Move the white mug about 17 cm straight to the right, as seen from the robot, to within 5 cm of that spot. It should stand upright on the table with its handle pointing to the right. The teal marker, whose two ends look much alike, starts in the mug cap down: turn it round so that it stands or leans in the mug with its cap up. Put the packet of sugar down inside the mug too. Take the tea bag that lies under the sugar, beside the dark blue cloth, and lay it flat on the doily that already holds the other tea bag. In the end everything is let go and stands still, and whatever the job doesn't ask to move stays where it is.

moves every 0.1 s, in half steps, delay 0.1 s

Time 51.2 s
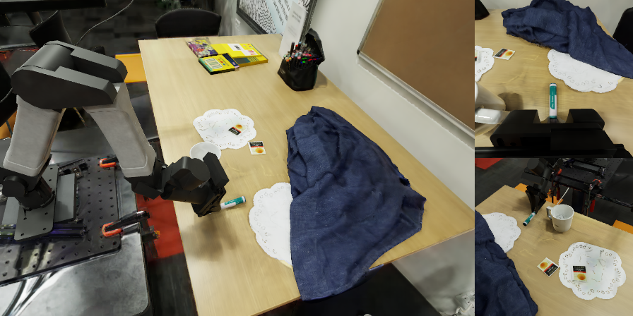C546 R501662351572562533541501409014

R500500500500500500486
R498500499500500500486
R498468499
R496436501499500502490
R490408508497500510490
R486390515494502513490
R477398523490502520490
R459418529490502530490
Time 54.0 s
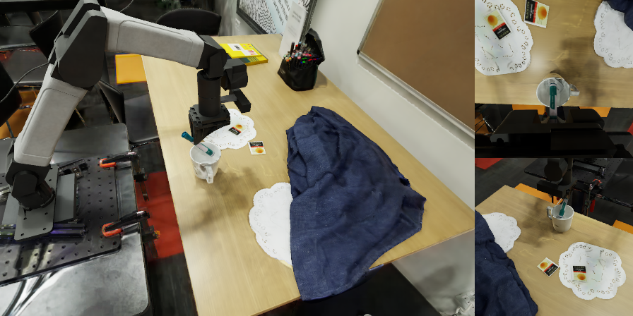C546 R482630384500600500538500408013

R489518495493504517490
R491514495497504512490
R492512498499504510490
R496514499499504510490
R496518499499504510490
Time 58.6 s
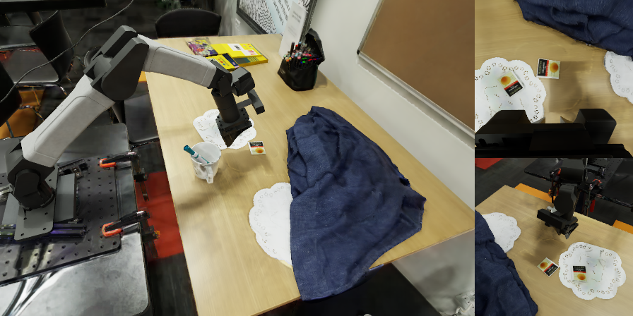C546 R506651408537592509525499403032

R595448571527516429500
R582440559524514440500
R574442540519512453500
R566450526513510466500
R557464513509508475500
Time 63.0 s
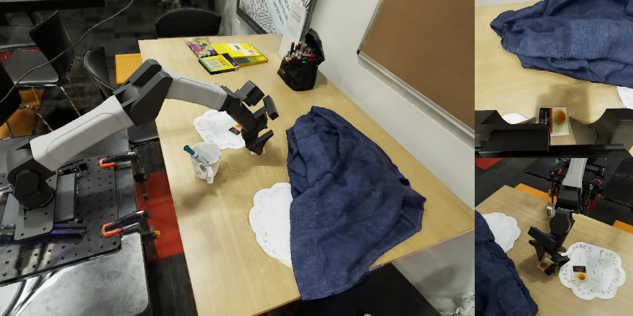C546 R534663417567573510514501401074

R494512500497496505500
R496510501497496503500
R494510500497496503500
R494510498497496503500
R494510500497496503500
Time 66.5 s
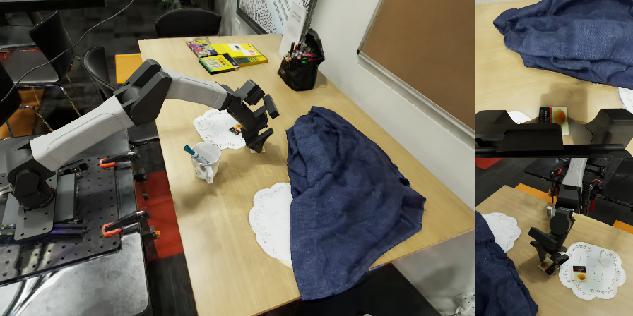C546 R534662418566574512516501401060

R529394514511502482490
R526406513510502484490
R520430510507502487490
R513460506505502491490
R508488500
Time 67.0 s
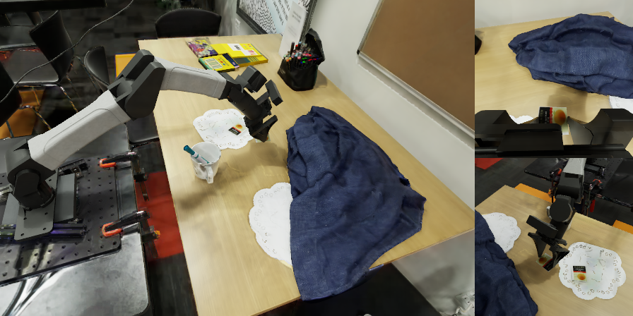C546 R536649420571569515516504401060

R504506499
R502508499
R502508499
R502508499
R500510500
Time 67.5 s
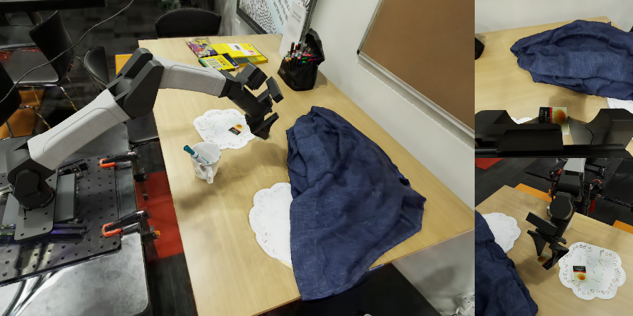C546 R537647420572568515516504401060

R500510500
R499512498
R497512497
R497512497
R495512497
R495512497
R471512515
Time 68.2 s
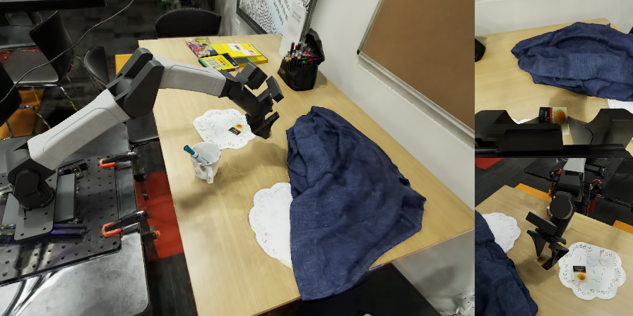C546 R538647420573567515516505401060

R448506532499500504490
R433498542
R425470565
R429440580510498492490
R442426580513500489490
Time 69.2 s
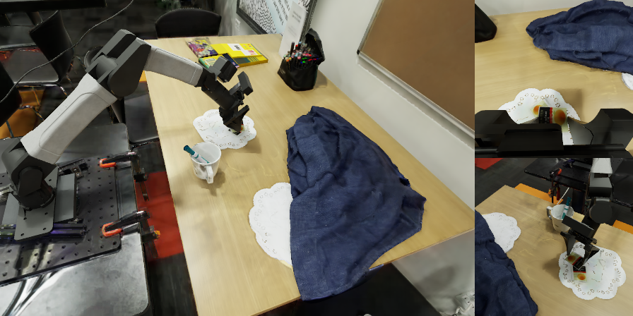C546 R513652434569571514517503402060

R432468561509504496490
R433474559509504498490
R436480547506504500490
R447484536504504501490
R461500514499504502490
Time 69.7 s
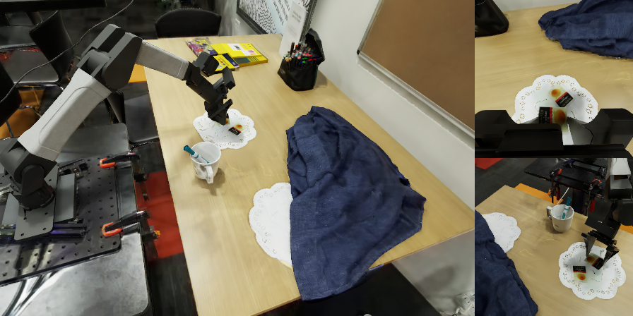C546 R500654445569571516518505402060

R475510502497504503490
R481520493495504505490
R486518492495504505490
R484524490492502506490
R485530488492502506490
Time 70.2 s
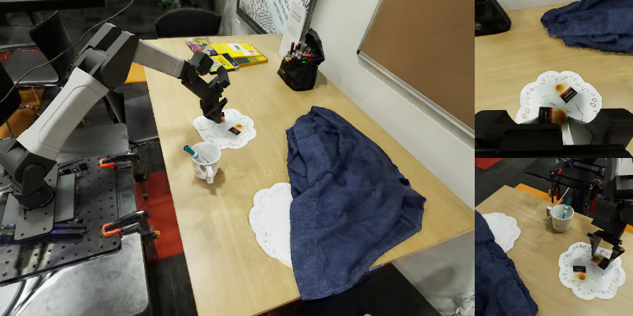C546 R496654447569571515517505402060

R483536487490502508490
R483540487490502508490
R481546485490502508490
R483546487490500508490
R484538490492500508490
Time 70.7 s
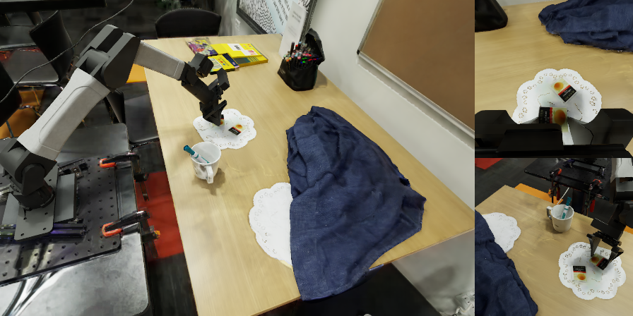C546 R496657446568572513516503401060

R486532490492500506490
R486526492494500507490
R485524494495500505490
R485522494495500505490
R485522494495500505490
R487522493495500505490
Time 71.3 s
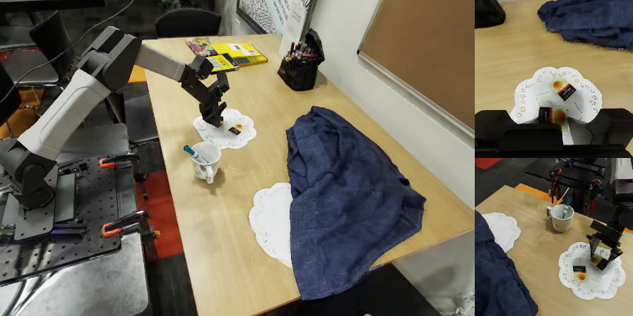C546 R496659445568572513516503401060

R489520493495500505490
R491512495
R496504499
R499494504
R500492506
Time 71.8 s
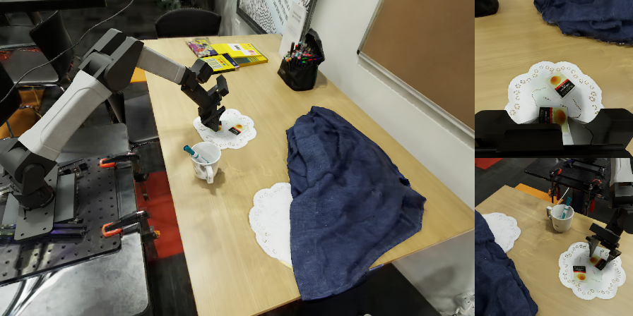C546 R494662443566575510515500401060

R500492506
R501492504
R503492505
R503492503
R503492503
R503494503
R503494503
R503494503502500499514
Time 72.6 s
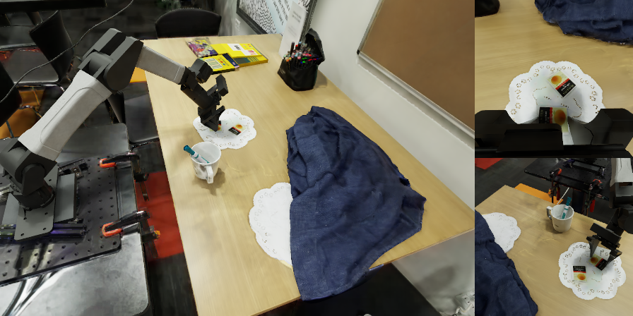C546 R494662444566575510516500401060

R503494503501500498514
R503494503501500498512
R503494503
R503494503
R503494503
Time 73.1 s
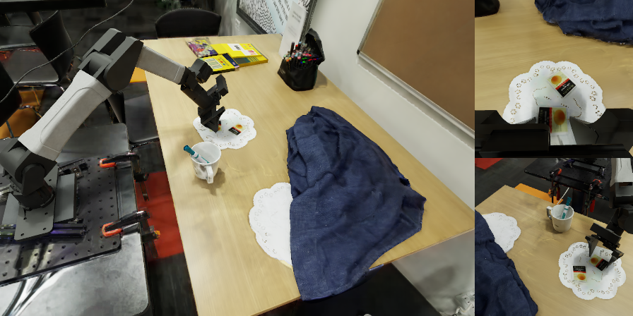C546 R494662444566575510516500401074

R503494503
R510456511507500496500
R515418521515500491500
R502380523517500492500
R488346524518500494500
R451338512514500504500
R416354498508498517500
R424414490501498519500
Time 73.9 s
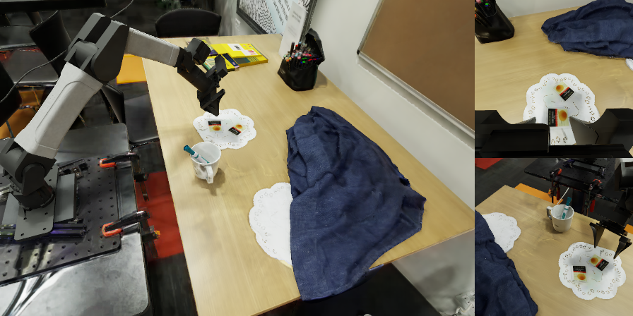C546 R493641447569571516515507401074

R443472483495498517500
R466514479492500516500
R477526477492500514500
R484522481493500511500
R487518486495498509500
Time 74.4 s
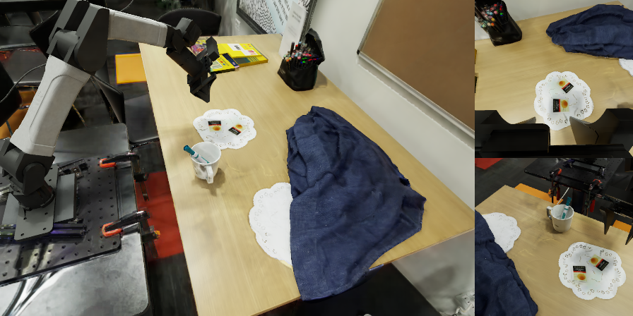C546 R485632448566573517516509402074

R490516489496498507500
R494514490497500505500
R498506493
R501504496
hold
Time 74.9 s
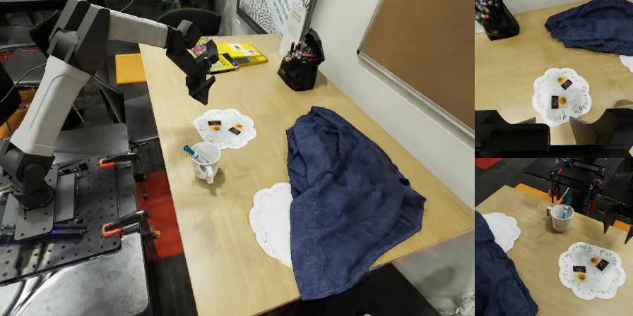C546 R484633447563576516516508402074

hold
hold
hold
hold
hold
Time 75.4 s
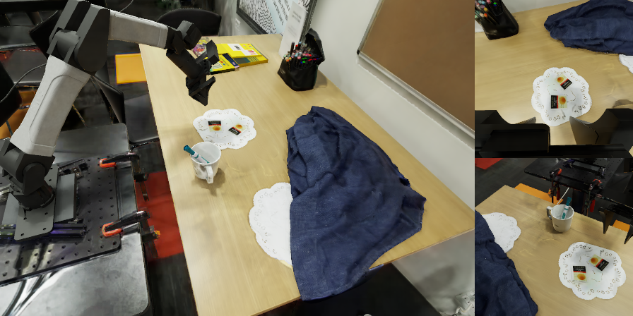C546 R484634446563576516516507402074

hold
hold
hold
hold
hold
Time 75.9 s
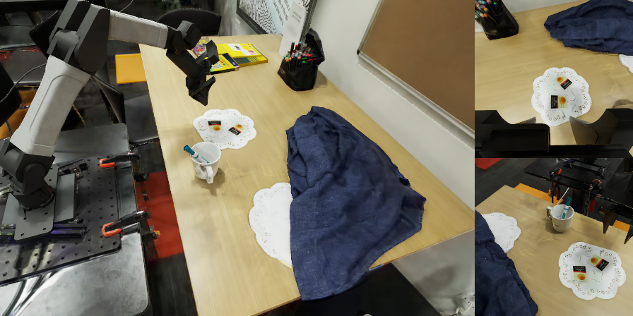C546 R484634446563576516516507402074

hold
hold
hold
hold
hold
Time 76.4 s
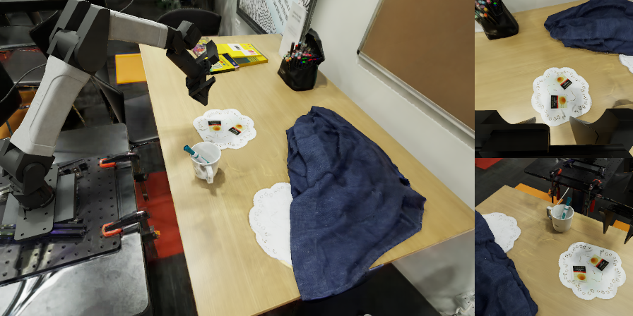C546 R484634446563576516516507402074

done
